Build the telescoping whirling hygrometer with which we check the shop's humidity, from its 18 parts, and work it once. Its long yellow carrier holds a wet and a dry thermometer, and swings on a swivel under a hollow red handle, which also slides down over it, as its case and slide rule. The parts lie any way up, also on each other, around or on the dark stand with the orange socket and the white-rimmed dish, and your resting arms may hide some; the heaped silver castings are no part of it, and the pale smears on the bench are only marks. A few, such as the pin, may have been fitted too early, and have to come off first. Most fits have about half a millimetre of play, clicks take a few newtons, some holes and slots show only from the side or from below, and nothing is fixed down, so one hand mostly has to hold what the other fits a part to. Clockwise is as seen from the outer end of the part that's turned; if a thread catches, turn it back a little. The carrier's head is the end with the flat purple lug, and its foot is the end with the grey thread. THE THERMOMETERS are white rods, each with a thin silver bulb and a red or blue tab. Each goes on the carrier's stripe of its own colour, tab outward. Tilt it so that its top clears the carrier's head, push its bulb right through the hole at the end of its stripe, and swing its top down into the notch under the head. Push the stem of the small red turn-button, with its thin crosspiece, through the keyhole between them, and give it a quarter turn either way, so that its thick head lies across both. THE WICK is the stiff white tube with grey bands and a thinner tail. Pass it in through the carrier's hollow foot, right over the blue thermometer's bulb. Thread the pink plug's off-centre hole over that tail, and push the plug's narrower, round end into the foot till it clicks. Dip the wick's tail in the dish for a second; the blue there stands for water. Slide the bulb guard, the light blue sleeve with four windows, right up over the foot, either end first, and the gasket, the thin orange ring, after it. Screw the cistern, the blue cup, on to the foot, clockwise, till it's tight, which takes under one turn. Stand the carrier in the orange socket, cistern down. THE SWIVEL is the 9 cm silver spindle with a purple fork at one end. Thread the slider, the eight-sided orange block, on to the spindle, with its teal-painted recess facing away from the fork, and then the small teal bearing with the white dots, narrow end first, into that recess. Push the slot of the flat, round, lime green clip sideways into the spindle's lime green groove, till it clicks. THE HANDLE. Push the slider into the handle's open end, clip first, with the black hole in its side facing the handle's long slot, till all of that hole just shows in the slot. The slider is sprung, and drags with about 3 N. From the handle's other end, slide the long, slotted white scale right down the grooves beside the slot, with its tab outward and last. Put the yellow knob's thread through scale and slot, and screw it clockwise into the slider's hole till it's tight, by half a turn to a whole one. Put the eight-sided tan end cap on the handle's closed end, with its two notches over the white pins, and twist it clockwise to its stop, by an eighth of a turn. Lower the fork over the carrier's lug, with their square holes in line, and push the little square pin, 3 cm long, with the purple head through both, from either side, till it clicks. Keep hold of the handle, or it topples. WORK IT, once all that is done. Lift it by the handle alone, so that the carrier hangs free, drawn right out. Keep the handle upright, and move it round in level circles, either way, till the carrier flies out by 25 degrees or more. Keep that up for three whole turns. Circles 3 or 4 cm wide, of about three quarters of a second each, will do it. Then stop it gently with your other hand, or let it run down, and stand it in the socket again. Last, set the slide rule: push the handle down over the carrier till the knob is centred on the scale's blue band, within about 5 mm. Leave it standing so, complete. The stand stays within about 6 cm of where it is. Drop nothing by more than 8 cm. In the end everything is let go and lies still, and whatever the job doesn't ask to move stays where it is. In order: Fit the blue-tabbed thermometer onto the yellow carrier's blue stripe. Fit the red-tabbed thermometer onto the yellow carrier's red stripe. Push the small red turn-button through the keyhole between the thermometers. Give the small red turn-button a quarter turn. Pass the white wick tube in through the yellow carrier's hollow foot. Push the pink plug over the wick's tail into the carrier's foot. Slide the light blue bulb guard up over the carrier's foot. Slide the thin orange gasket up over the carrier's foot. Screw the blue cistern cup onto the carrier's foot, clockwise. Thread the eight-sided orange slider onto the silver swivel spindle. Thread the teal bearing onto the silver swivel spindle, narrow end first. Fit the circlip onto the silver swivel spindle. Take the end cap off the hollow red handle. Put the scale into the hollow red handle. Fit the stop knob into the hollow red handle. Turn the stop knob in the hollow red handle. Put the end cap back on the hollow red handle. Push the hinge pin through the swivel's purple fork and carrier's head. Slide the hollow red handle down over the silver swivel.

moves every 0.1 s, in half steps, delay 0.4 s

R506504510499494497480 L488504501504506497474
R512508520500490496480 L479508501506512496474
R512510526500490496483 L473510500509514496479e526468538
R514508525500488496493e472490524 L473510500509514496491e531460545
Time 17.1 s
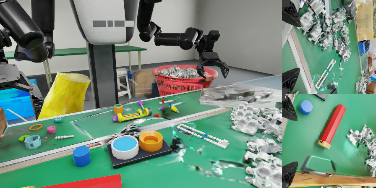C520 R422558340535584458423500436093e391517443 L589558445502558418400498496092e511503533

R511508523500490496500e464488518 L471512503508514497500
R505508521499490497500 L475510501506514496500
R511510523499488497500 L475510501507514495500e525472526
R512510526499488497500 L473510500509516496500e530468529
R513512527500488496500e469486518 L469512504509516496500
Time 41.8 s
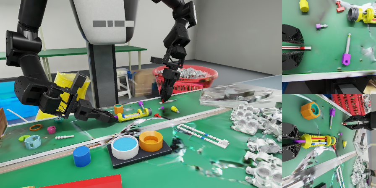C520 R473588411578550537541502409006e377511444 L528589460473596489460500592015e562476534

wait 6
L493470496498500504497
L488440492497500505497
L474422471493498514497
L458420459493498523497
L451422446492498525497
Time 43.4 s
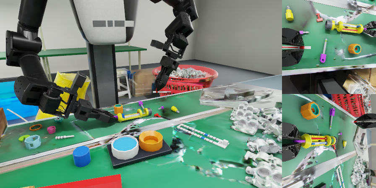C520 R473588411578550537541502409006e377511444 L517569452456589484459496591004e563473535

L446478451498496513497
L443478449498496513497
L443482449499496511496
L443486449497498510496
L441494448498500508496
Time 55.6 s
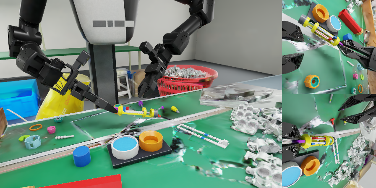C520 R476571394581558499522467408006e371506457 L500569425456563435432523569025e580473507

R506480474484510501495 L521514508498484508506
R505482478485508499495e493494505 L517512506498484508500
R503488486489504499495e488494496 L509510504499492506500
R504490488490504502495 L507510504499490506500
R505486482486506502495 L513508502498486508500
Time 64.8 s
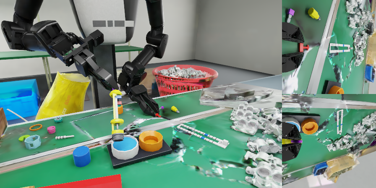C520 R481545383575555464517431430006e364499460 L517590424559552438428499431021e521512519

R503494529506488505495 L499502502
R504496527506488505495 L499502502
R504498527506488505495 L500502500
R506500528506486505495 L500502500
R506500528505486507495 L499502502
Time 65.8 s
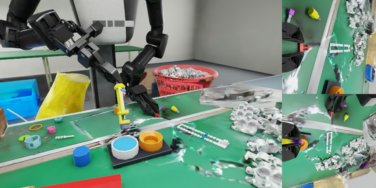C520 R482544397573567488540443429006e362500453 L517590424559552438428499431021e521512519

R512504526506488505495 L500502500
R510508525506490505495 L500502500
R512506526506490505495 L499502502
R512508526506488505495 L499502502
R512508524506490505495 L500502500
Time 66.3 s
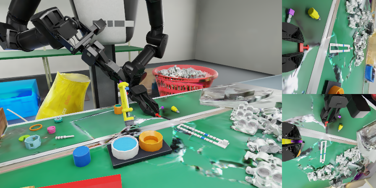C520 R484545405570571500551449431006e364503449 L517590424559552438428499431021e521512519

R512508526506490505495 L500502500
R512508526506488505495 L499502502
R512508524505488507495
R512508524506490505495
R514508525506490505495
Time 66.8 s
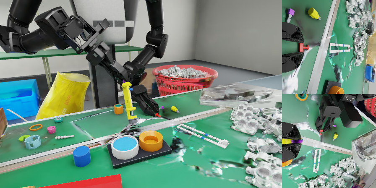C520 R487547411566574510560455433006e367506445 L517590424559552438428499431021e521512519

R512510526506490505495
R512516513505492503495
R508524502504496502495
R497520487
R490512484
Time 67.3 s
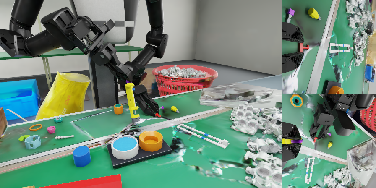C520 R490549418560577521569463438006e372509442 L517590424559552438428499431021e521512519

R481508475
R479508474
R479506474
R479506474
R481506475
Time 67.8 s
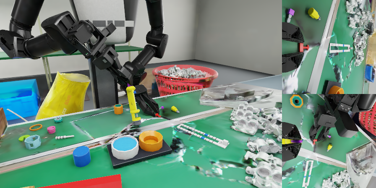C520 R489552416559577524570464439006e373510439 L517590424559552438428499431021e521512519

R479506476
R479504476
R479506476
R481508475
R479508474
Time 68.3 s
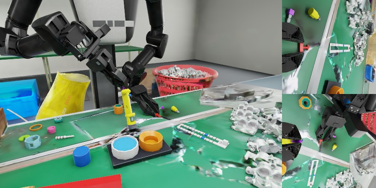C520 R485553411559577523570464439006e370508437 L517590424559552438428499431021e521512519

R477512470
R477516466
R476520463
R474522458497504505495
R472528454496504507495
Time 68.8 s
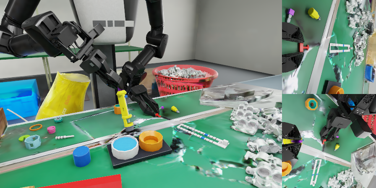C520 R480553406560576525571464439006e367506434 L517590424559552438428499431021e521512519

R470530467499504506495
R469534469501504507495
R467536472503504508495
R468542470503504508495
R465546471502504510495
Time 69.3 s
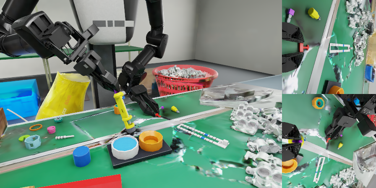C520 R478553400561576524570462440006e365504431 L517590424559552438428499431021e521512519

R500500500500500500495
R500500500
R501508507
R501504507
R501500507
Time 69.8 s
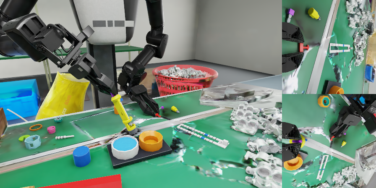C520 R476553395563574523569460441006e364503429 L517590424559552438428499431021e521512519

hold
hold
hold
R498502499
R496502496
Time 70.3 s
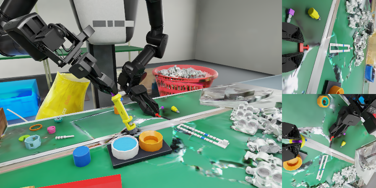C520 R476554396562575523570460440006e364503429 L517590424559552438428499431021e521512519

R495502493
R493504492
R493504492
R494504490
R494504490
R492504489
R490504488
R492504489
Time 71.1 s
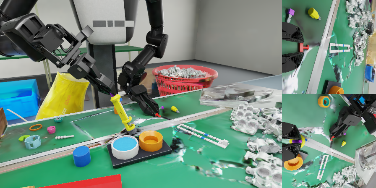C520 R476554395563574523569460440006e364503428 L517590424559552438428499431021e521512519

R492506489
R492506489
R490506488
R489506486
R490506488
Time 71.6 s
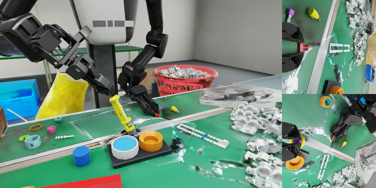C520 R475554393563574524570460440006e363502428 L517590424559552438428499431021e521512519

R492506489
R493506492
R492508489
R490508488
R492508489
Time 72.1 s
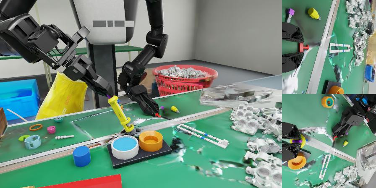C520 R473554391563574523569460440006e363502427 L517590424559552438428499431021e521512519

R493506492
R491508491
R491508491
R489508490
R491508491
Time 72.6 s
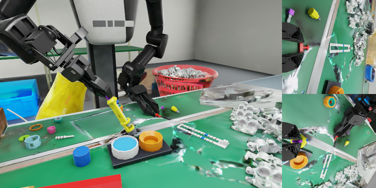C520 R473555390563574523569460440006e363502426 L517590424559552438428499431021e521512519

R491508491
R491508491
R491508491
R491510491
R491508491
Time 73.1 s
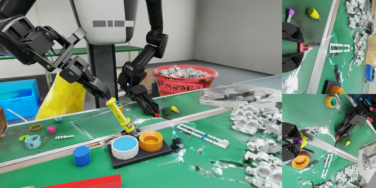C520 R472555388563574523569460440006e362501425 L517590424559552438428499431021e521512519

R492508494
R495506497
R494506499
R496506500
R496506500
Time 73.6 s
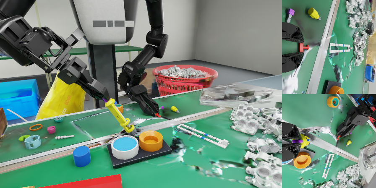C520 R471556387563574523569460440006e362501425 L517590424559552438428499431021e521512519

R496506500
R496506500
R496506500
R500500500
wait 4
R501502503509500491495
R501502503519500485495
R502502496517504488495
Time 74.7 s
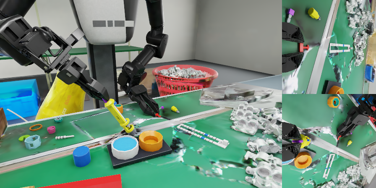C520 R471556386563575523569460440006e363501424 L517590424559552438428499431021e521512519

R504502497512504490495
R507502504510502489495
R506502501509502491495
R506500501508502493495
R506500501508502493495
R507500504509500491495
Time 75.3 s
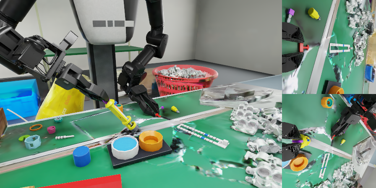C520 R470558388569565532566463434006e364502424 L517590424559552438428499431021e521512519

R507500504509500491495
R508502502506502492495
R508502502506502492495
R508500502508502493495
R504498500505502494495
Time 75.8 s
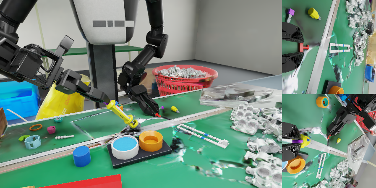C520 R471559389572558537563465431006e365503424 L517590424559552438428499431021e521512519

R506498501505500494495
R506500501505500494495
R508500502505502494495
R506500501505502494495
R507500504506502492495
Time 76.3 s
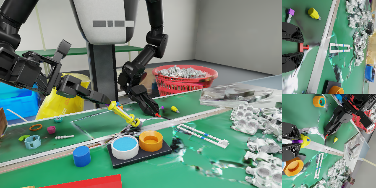C520 R471561390575553539562466429006e367505424 L517590424559552438428499431021e521512519

R506502501506502492495
R506502501507502495495
R507498499504502496495
R506498501503500495495
R506498501505500494495
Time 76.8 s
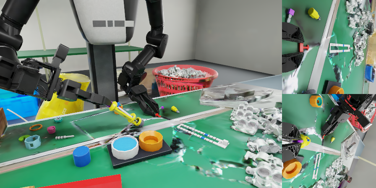C520 R472562392577548542560467427006e369506423 L517590424559552438428499431021e521512519

R508500502505502494495
R508500502505502494495
R508500502506502492495
R507500499505502494495
R506502501
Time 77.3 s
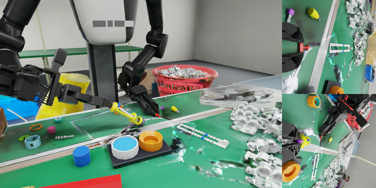C520 R472564393578544544559469425006e372507423 L517590424559552438428499431021e521512519

R506500501
R504498500
R504498497
R504498497
R504498497
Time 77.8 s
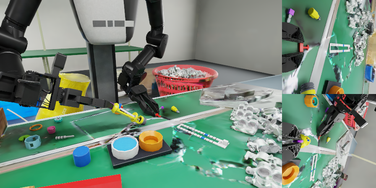C520 R473565394580540545558470424006e374508423 L517590424559552438428499431021e521512519

R504496497
R503496499
R503496499
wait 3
L500474500499506502490
L501448498497512505490
L502444492493522510490
L501460489491530513490
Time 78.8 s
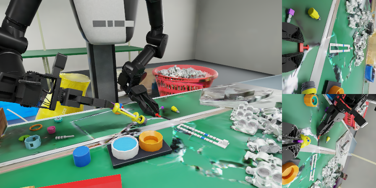C520 R474565394580540545557470424006e374509423 L517590424559552438428499431021e524511520

L504468493493532514490
L500466491495532518490
L493464487504528520490
L489464486510526521490
L484458478513524522490
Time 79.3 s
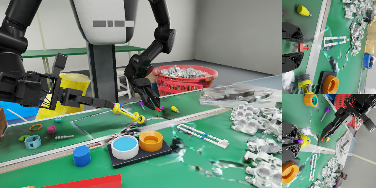C520 R474565394580539545557470424006e374509423 L517581422540554426416489447021e538504524

L486458479516520522490
L481454475516518522490
L480458477518518522490
L481458475519516521490
L484460474519516521490
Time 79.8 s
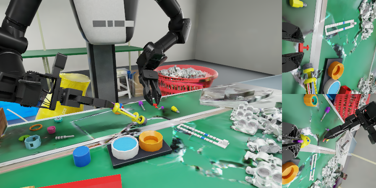C520 R474565394580539545557470424006e374509423 L513575421510569428410475464021e558493523

L483462471519514521490
L486466470519512521490
L482468469519512521490
L484474470520512519490
L483480467521510522490
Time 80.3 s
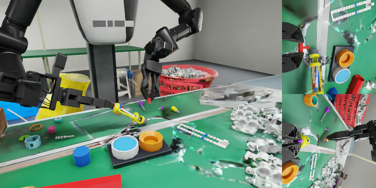C520 R474565394580539545557470424006e374509423 L506569418484582446412463469021e569487514

L481484466521510522490
L483492462519512521490
L479498462521512522490
L477510461519512521490
L477514461516512517490
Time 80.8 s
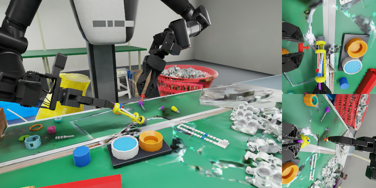C520 R474565394580539545557470424006e374509423 L499564414460586468419451469021e572490500

L482512473512510513490
L488512479506506505490
L491514482
L489514486
L492512489499502502490
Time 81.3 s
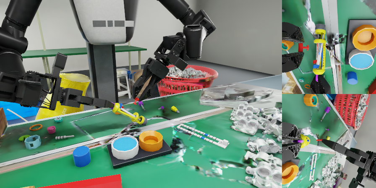C520 R474565394580539545557470424006e374509423 L493566407443581487425442469021e569496484

L493508492
L496508491
L493508492500500500490
L493508492
L495506493500502500490
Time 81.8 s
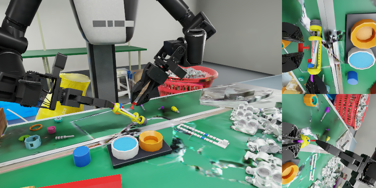C520 R474565394580539545557470424006e374509423 L492569404441580489426441469021e566499479

L498502495
hold
hold
hold
hold
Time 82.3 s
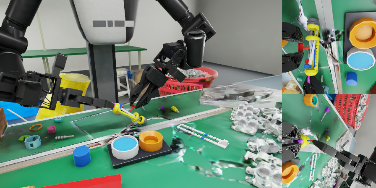C520 R474565394580539545557470424006e374509423 L491570403441580489426441468021e565500477

L495502497
L491506496496500500490
L492508494
L493508496
L496506496
L500504496
L500504496
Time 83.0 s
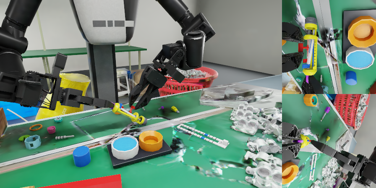C520 R474565394580539545557470424006e374509423 L490571402441580488426440470021e564500476

L500502496
L502500496
L503500495
L502498496
hold
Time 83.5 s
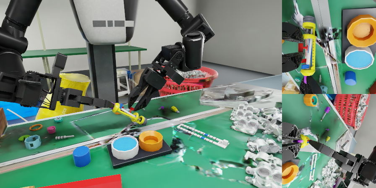C520 R474565394580539545557470424006e374509423 L489572401441580488426440470021e563501476

hold
hold
hold
L499500497499498502490
L496500498
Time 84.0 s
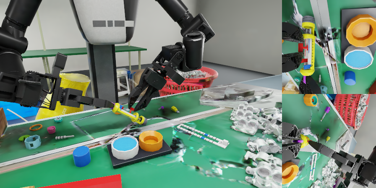C520 R474565394580539545557470424006e374509423 L489572400441580488426440470021e563501475

L496504496
L495508493
L495510493
L495510493
L496510491
L497508492
L498506495
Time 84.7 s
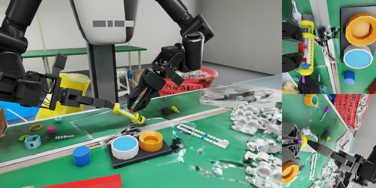C520 R474565394580539544557470424006e374509423 L488573400440579487426440469021e563501475

L499502497
hold
hold
L501502498502490505490
L502502496504480511490
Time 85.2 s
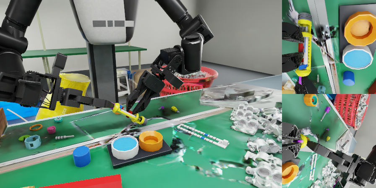C520 R474565394580539544557470424006e374509423 L487575399440579487426440469021e561502474

L503502499509474518490
L503502499512472520490
L503502499514470521490
L503502499514470521490
L502504501514470521490
R496506503 L502506501516470522490
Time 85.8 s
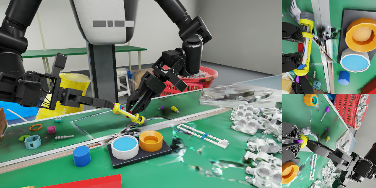C520 R474564394580539544557470424006e374509423 L487575398434573482439434455021e561503479

R495512506501500503493 L503508504516470522490
R493516510503498504492 L505510503518468522490
R488520514502496505491 L505514503518468522490
R487524518503496508489 L508516502516468522490
R485528521504496509488 L511516501519466521490
